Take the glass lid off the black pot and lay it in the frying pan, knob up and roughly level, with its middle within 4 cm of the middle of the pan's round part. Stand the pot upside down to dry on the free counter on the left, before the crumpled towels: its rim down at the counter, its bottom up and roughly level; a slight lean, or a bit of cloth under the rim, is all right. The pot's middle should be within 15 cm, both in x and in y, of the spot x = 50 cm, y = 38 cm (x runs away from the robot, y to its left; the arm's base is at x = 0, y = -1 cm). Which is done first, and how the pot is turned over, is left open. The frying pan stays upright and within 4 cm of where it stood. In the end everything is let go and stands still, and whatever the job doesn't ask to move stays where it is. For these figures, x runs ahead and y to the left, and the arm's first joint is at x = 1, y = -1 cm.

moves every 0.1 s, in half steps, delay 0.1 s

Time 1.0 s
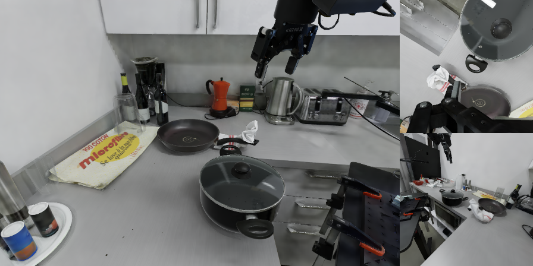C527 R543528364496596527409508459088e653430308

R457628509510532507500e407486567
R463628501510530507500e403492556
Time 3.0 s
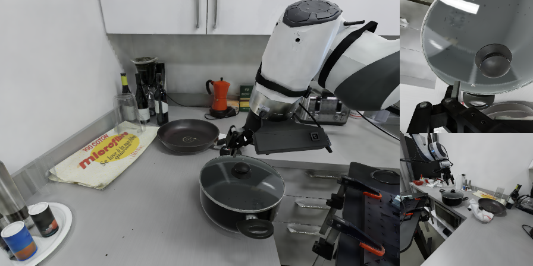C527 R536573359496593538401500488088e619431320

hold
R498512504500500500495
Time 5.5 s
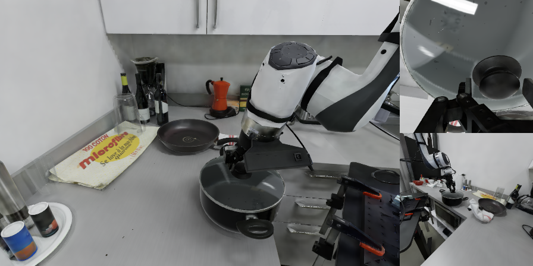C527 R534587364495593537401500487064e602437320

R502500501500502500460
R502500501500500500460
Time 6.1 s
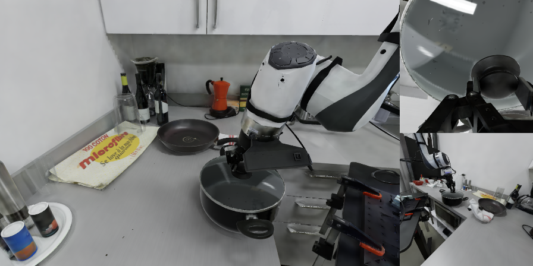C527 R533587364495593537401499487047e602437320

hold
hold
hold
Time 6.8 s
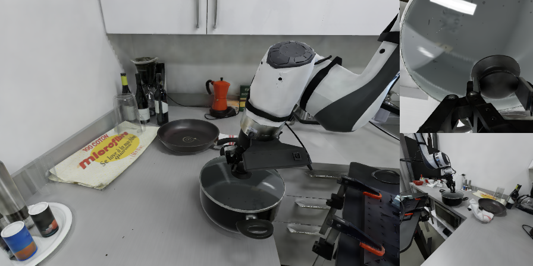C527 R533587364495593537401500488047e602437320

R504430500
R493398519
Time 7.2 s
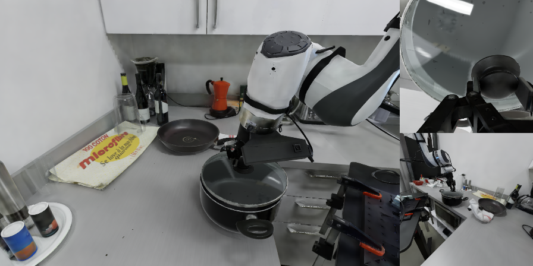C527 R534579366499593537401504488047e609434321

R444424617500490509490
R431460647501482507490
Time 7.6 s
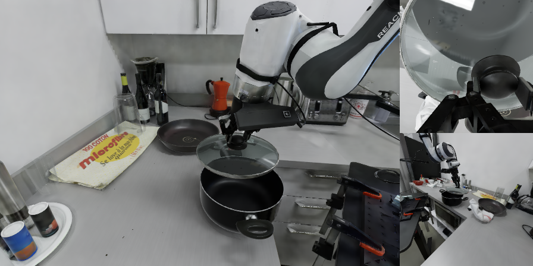C527 R529571383496594534402502482047e609434324

R401510674506464505490
R397514672506460505490
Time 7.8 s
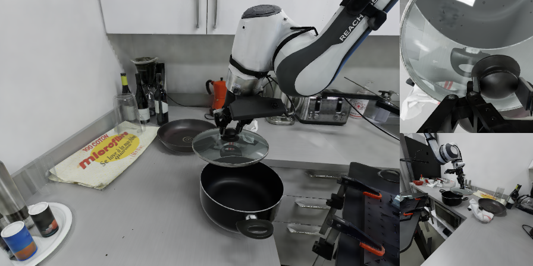C527 R526571392494594533403502477047e605436326

R395512673506458505490
R394508675508458506490
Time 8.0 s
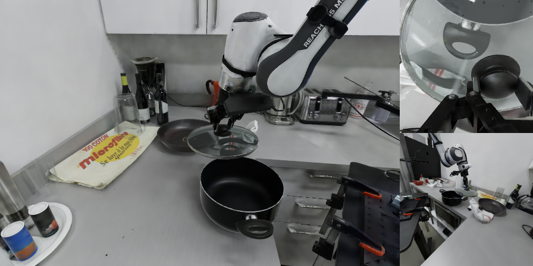C527 R520574407490594532406502465047e598441332

R393506676507456508490
R394504677507458508490
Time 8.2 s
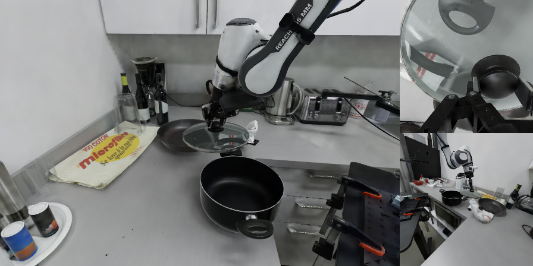C527 R515575418487594530410502456047e594446340

R394504679507460508490
R396512678506464505490
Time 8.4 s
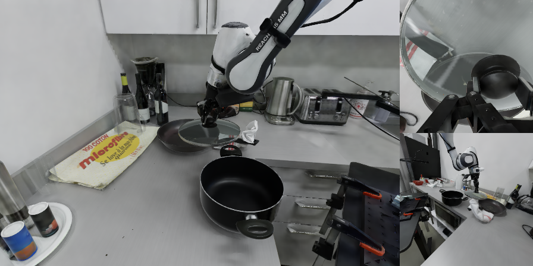C527 R509576430482594529416501446047e592452348

R397520676506466505490
R402544663504474505490
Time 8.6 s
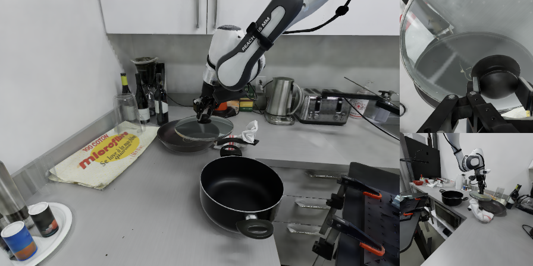C527 R506577439480594528420501441047e591457354

R406564654504480505490
R417574630506488505490
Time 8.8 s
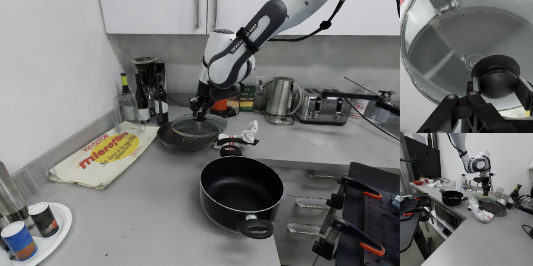C527 R500582452478594525425500434047e589468363

R423572613506492505490
R435554586506496505490
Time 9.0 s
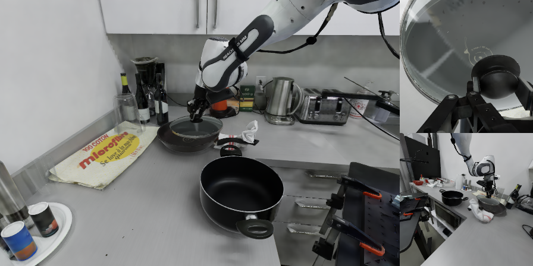C527 R498587458477594525426500433047e588476368

R443532567506498505490
R455508549506498505490
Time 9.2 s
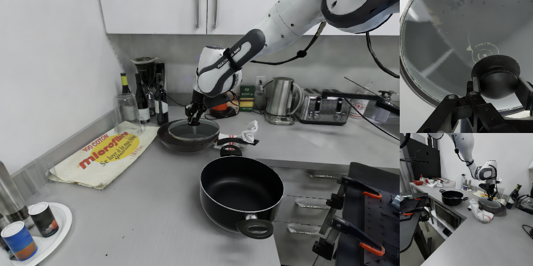C527 R495594464477594524426499432047e586486371

R463492533507498504490
R472486524507500504490
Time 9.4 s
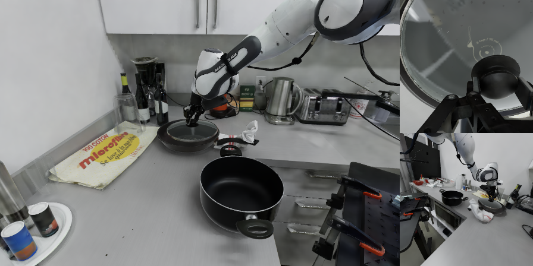C527 R493595466476594524426499432047e585490372

R476484517507500504490
R479484514506500501490
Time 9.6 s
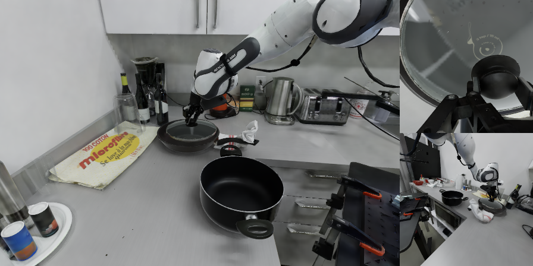C527 R492594466476594525426499432047e585491372

R481486510506500501490
R484490510
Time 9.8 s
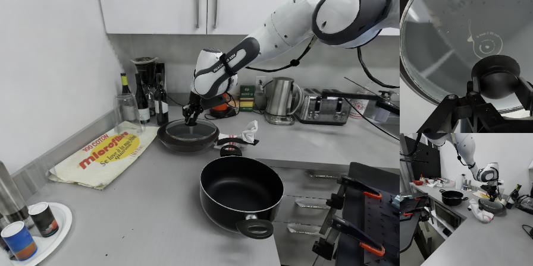C527 R492594467475594525426499432047e585491372

R488494505
R494500503
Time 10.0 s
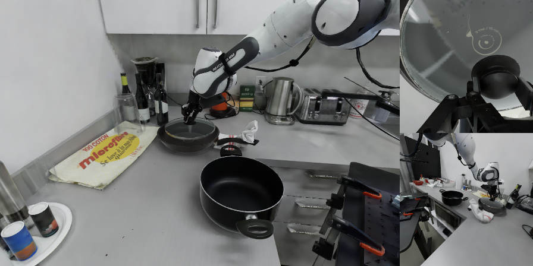C527 R490593467474593526427499432047e585492372

hold
R503502504
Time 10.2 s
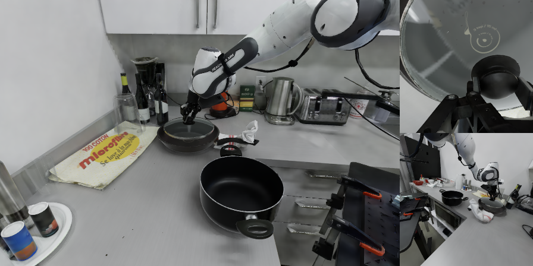C527 R489593467474593526427499432047e584493372

R505500503
R504498502
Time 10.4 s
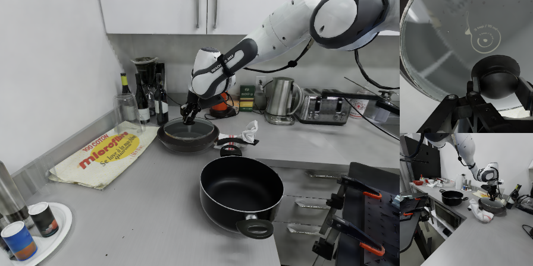C527 R490593468475593527427500432047e584493372

R504498502
hold
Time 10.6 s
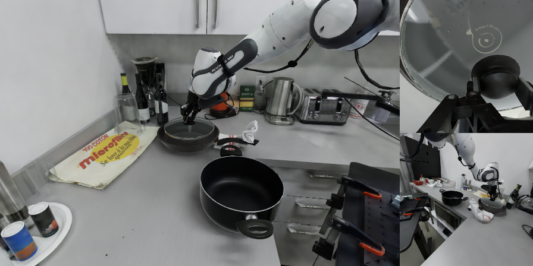C527 R490593468475593527427500432047e584493372

hold
hold
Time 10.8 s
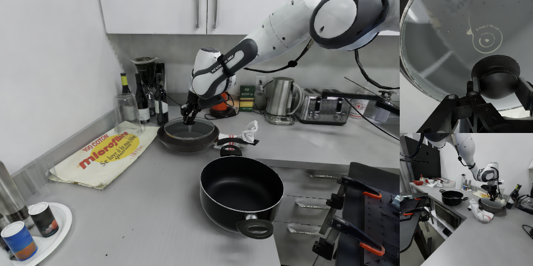C527 R490593468475593527426500432047e584493372

hold
R499508502
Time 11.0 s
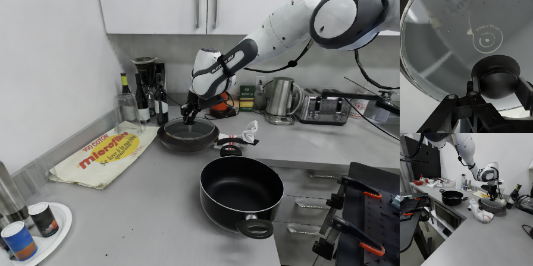C527 R490593468475593527426500432047e584493372

R496520503
R494542508
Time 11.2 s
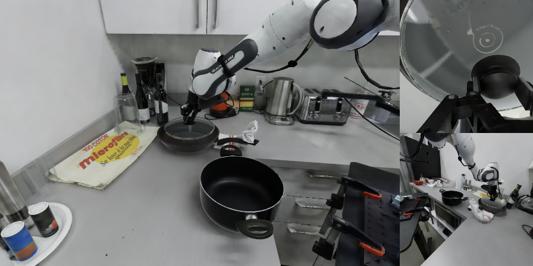C527 R490593468475593527426500432047e584493372

R489560512
R488570514
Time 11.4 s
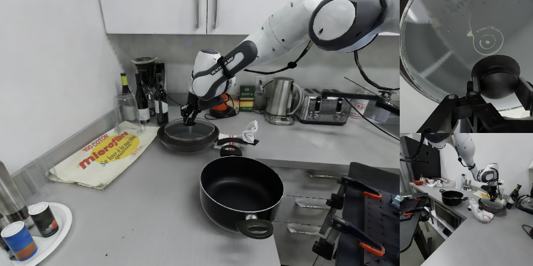C527 R490596468476593527426500432047e583496372

R488574514
R489564512
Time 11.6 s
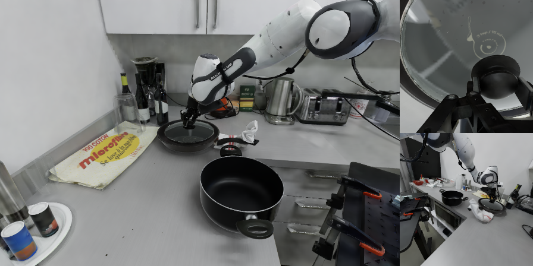C527 R490602468476593527426500432047e583501373

R489554512
R492536512
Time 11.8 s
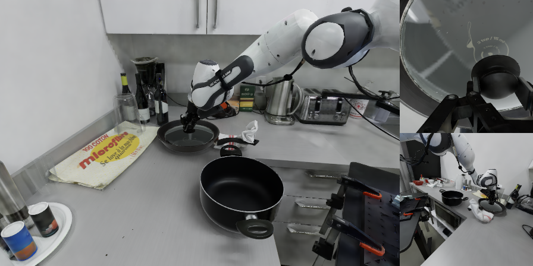C527 R489606469476593527426500433047e582505373

R493524510
R494514508
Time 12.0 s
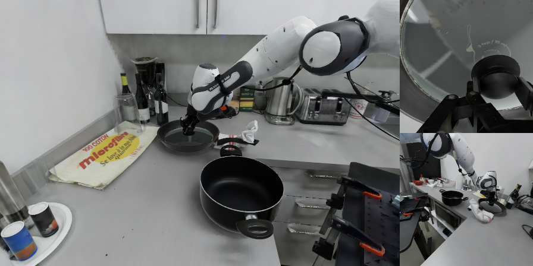C527 R489609469476593527426500433047e582508373

R496506507
R497504505500498500518
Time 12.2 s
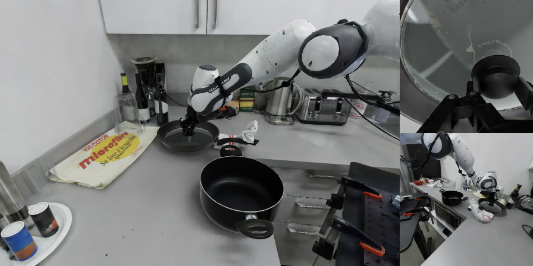C527 R489609469475593527426500433047e582509373

R498504504500498500518
R499506502500498500518
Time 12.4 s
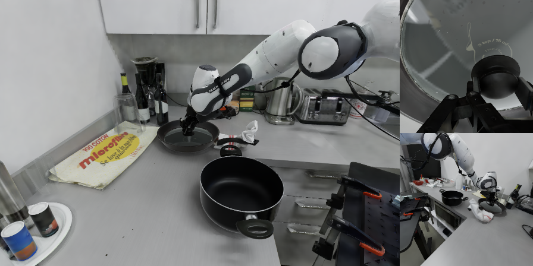C527 R488608470475593528426500433052e582509373

R503510499498498499512
R505518494
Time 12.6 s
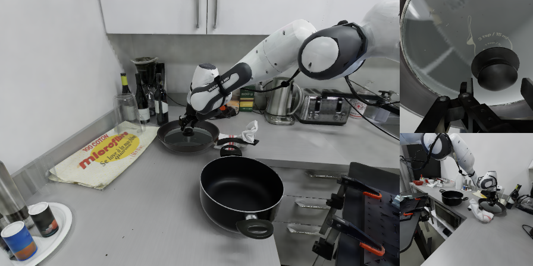C527 R488607471474592529426500433063e582509373

R505520494
R505516496
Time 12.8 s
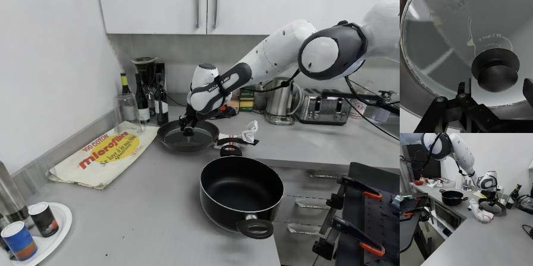C527 R488608470475593528426500433065e582510373

R501510498
R500504500
